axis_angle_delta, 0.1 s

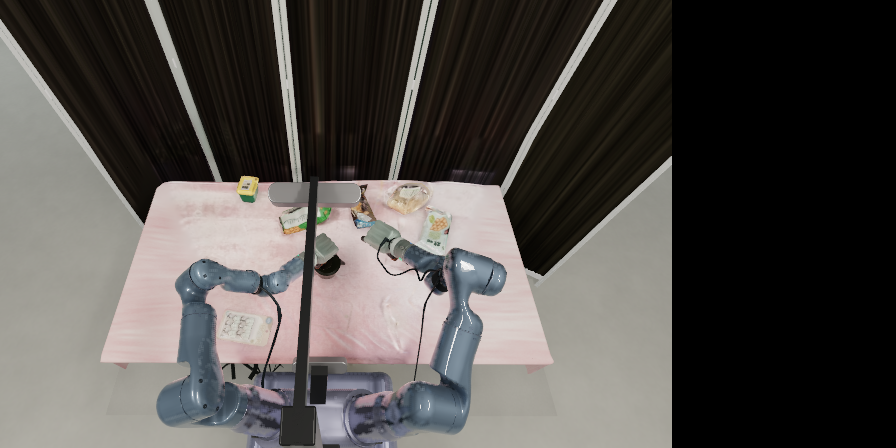R 495 -164 201, 0 0 -100, 54 84 0, 98, tips -36 58 141, -43 145 140, -42 70 87, -53 73 70, -68 73 59. L 497 15 101, 9 3 -100, 68 -73 4, 9, tips -6 93 111, 10 105 138, 20 71 92, 35 74 76, 51 71 68. Camera -116 -31 1247, 55 1 -83, 4 -100 2

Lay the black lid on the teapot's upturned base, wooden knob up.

right position: 0.0 0.0 0.0; rotation: 0.27 0.83 0.49 0.1; gripper: 10.2; thumb: 0.0 0.0 0.0; index: 0.0 0.0 0.0
left position: 0.5 -0.5 -0.8; rotation: 0.45 -0.78 -0.43 0.5; gripper: 0.0; index: 0.0 0.0 0.0
